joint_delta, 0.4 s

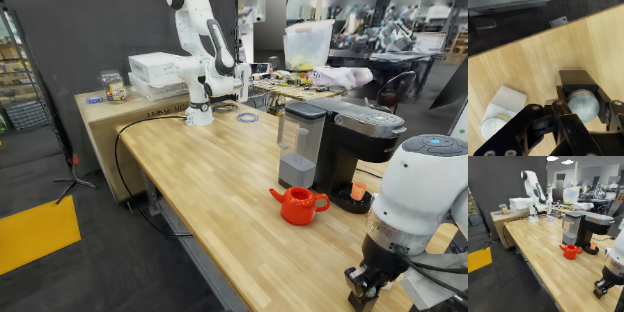R joints 40 18 4 -153 0 172 50, 287 289 51, -1 2 -100, 13 99 2, 33. Camera 165 645 536, 78 -37 -50, -44 -90 -2

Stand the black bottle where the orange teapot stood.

R504494493497456494552517
